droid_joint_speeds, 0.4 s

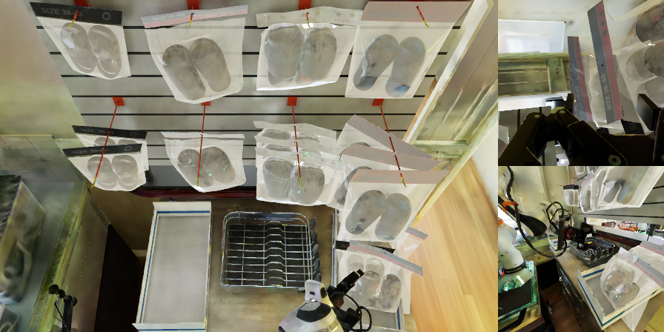R joints -12 -20 -24 -152 -150 145 60, 435 -351 274, 61 -75 -25, -16 19 -97, 68. Camera -16 2 1504, 59 2 -80, 3 -100 0

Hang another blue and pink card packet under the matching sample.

[0.05, -0.01, -0.05, 0.00, 0.00, -0.01, -0.02, 0.19]
